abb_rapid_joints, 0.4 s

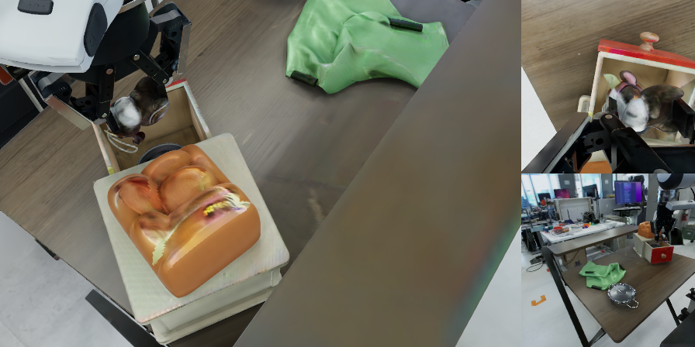R joints -9 38 1 -105 0 143 3, 638 -89 132, 0 0 -100, 21 98 0, 52. Camera 923 -218 562, -30 33 -89, 74 68 0
MoveAbsJ [-9.3,38.3,1.2,-104.7,-0.2,143.4,3.2], vmax, fine, tool0;
g_MoveTo 51.9;

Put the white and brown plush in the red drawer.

MoveAbsJ [-8.7,42.4,0.8,-104.9,0.3,147.8,6.3], vmax, fine, tool0;
g_MoveTo 11.3;
